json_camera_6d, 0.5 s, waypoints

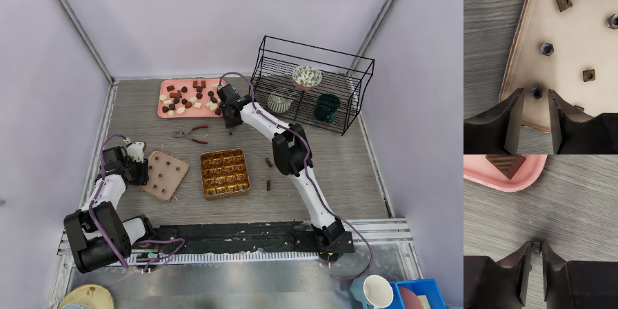R -4 -131 1096, -16 -4 99, 95 -28 14, 13. L -346 85 987, 8 -12 99, 99 11 -7, 30. Camera 939, -1 -45 -89
{"right": {"position": [-0.004, -0.131, 1.096], "rotation": [-0.275, -0.958, -0.079, 0.948, -0.284, 0.144], "gripper": 0.013}, "left": {"position": [-0.346, 0.085, 0.987], "rotation": [0.098, -0.987, -0.124, 0.992, 0.107, -0.070], "gripper": 0.030}}

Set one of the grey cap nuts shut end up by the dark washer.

{"right": {"position": [-0.004, -0.131, 1.096], "rotation": [-0.275, -0.958, -0.079, 0.948, -0.284, 0.144], "gripper": 0.030}, "left": {"position": [-0.347, 0.085, 0.987], "rotation": [0.093, -0.988, -0.124, 0.992, 0.102, -0.068], "gripper": 0.000}}
